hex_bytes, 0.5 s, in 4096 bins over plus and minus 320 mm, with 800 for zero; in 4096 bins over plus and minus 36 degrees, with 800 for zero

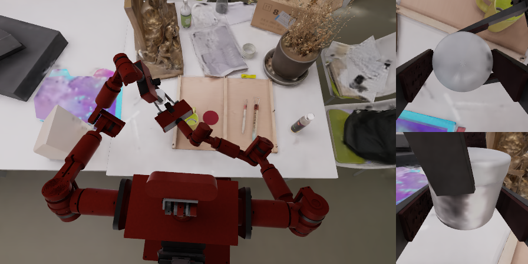R -172 975 511, -58 21 78, 80 0 60, 60. L -173 937 513, 28 96 9, 32 0 -95, 60. Camera 1166, 1 94 33, 100 -1 0

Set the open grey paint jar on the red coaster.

7FF801800802800803CB17FC7FD7F89617F637FCAD
